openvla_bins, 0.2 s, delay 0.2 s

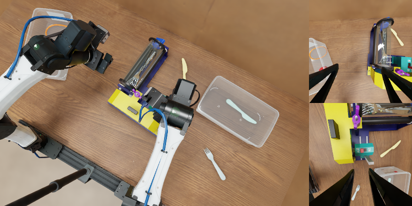R 37 26 747, -12 -2 99, 60 -80 6, 34. L -194 -175 727, 26 -25 93, 83 55 -9, 92. Camera 959, 0 -16 -99

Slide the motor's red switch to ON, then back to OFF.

130 132 124 128 128 128 95 128 128 128 128 128 128 255
